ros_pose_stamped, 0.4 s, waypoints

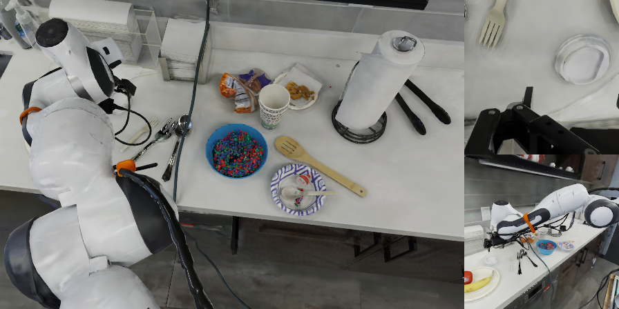R 773 284 101, 30 -3 -95, 23 97 4, 88. Camera 162 -67 915, 45 1 -89, 2 -100 0
pose: {position: {x: 0.7731, y: 0.2842, z: 0.1011}, orientation: {x: 0.117, y: 0.981, z: 0.001, w: 0.153}}
gripper: {position: 0.0881}

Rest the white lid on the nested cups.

pose: {position: {x: 0.7974, y: 0.3175, z: 0.0754}, orientation: {x: 0.095, y: 0.980, z: -0.017, w: 0.172}}
gripper: {position: 0.0880}
